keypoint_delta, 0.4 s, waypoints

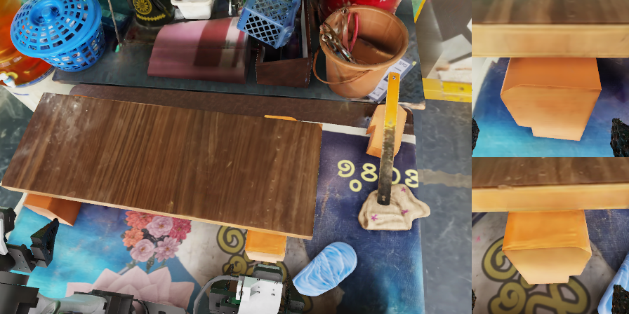R -23 633 62, 10 55 83, 98 7 -17, 94. L -462 652 170, 14 51 85, 98 3 -17, 93. Camera 738, -9 91 41, 100 10 0

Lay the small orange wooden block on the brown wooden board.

R562449504514517498521499486 L494480480510503493502510498
